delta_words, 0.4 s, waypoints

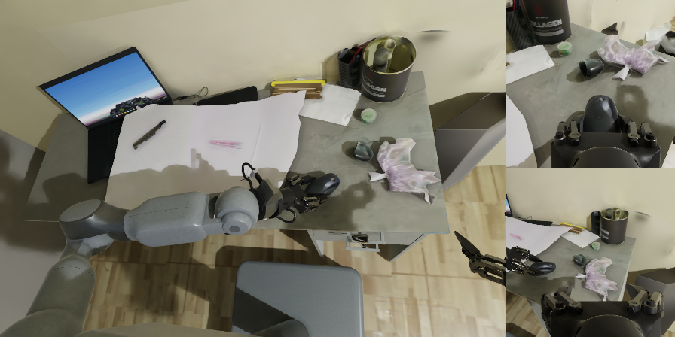R 248 616 120, -26 58 77, 95 1 32, 89. L -23 809 281, 63 67 39, 54 -1 -84, 58. Camera 850, -24 89 39, 97 26 0

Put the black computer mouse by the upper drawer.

L right 4 down 15 away 2 tipaway 1 close 13
